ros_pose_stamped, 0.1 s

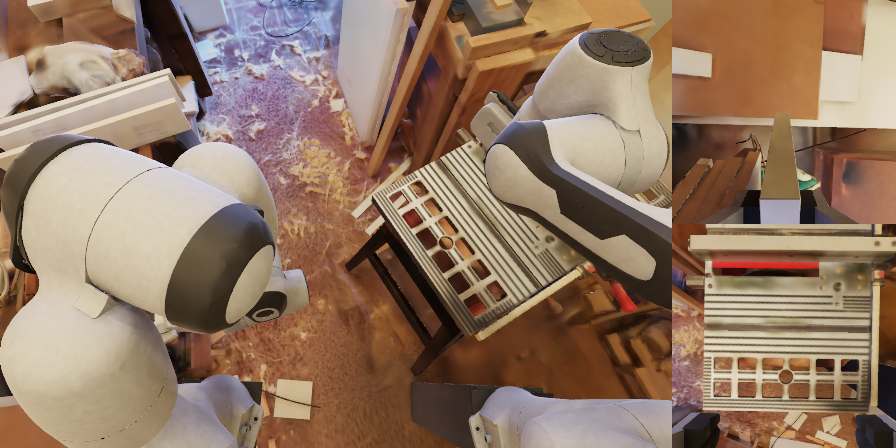R 400 -215 266, -1 -1 -100, -84 -55 1, 77. L 150 399 70, -32 95 -4, -6 2 100, 15. Camera 72 62 852, 37 2 -93, 4 -100 0
right_pose: {position: {x: 0.4003, y: -0.2145, z: 0.2655}, orientation: {x: 0.880, y: -0.475, z: -0.001, w: 0.004}}
right_gripper: {position: 0.0767}
left_pose: {position: {x: 0.1496, y: 0.3994, z: 0.0699}, orientation: {x: 0.136, y: -0.707, z: -0.687, w: 0.097}}
left_gripper: {position: 0.0154}

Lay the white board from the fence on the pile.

right_pose: {position: {x: 0.4003, y: -0.2146, z: 0.2655}, orientation: {x: 0.880, y: -0.475, z: -0.001, w: 0.003}}
right_gripper: {position: 0.0779}
left_pose: {position: {x: 0.1399, y: 0.4228, z: 0.0555}, orientation: {x: 0.101, y: -0.698, z: -0.703, w: 0.089}}
left_gripper: {position: 0.0000}
